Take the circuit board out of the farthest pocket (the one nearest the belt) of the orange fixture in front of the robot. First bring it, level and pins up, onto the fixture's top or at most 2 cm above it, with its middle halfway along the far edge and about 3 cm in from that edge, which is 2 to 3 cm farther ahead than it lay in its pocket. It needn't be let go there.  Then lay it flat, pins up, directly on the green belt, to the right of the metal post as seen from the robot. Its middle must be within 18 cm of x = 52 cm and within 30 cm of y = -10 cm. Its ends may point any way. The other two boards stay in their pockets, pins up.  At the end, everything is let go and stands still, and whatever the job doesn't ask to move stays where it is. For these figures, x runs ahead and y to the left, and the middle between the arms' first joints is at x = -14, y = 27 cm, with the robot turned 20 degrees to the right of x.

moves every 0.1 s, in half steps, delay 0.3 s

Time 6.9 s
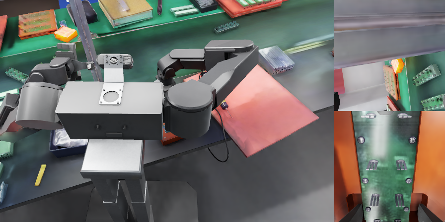C551 R495724450500600501460499591051e562643435 L403668454503535594500594465099e343692384

R497504496
hold
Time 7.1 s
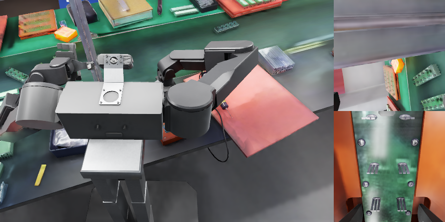C551 R495725450500600500460500592051e562644435 L403668454503535594500594465099e343692384

hold
hold
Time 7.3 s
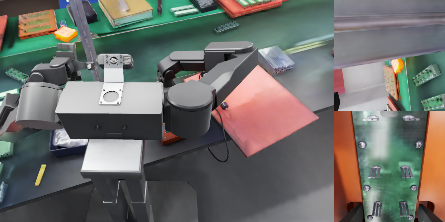C551 R495726450500600500460500592051e562645435 L403668454503535594500594465099e343692384

R498500500500498500460
R498500500500498500460
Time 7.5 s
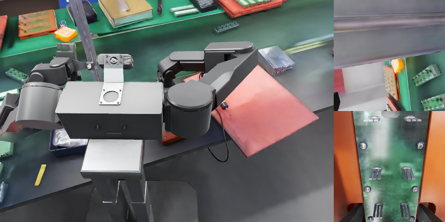C551 R495726450500600500460500592051e562645435 L403668454503535594500594465099e343692384

R498498500500500500463
R498498500500500500463
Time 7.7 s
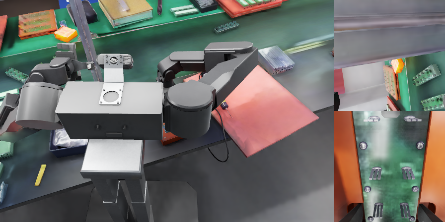C551 R495726450500600500460500592039e562645435 L403668454503535594500594465099e343692384

R498500500500498500463
R496492503
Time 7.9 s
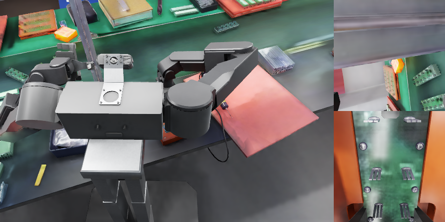C551 R495726450500600500460500592039e562645435 L403668454503535594500594465099e343692384

R493484507
R493476505
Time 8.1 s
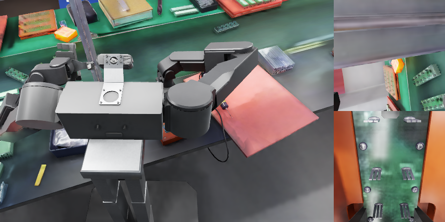C551 R495726450500600500460500592039e562645435 L403668454503535594500594465099e343692384

R495470505
R499462508
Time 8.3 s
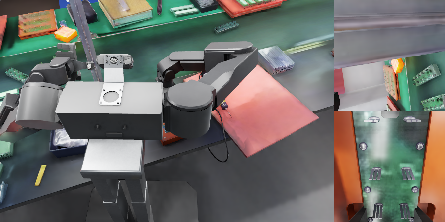C551 R495726450501600501459500591039e561645435 L403668454503535594500594465099e343692384

R499460506
R498460502
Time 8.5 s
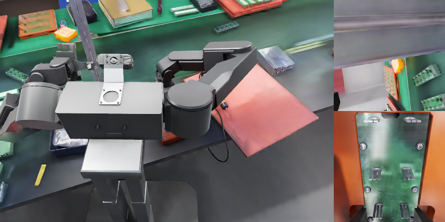C551 R494724449501600499459501591039e561644435 L403668454503535594500594465099e343692384

R501458504
R503458504
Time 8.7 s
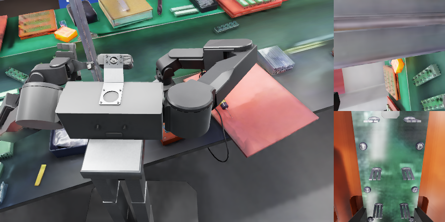C551 R494722450501600499459501591039e561642436 L403668454503535594500594465099e343692384

R501460504
R503470504
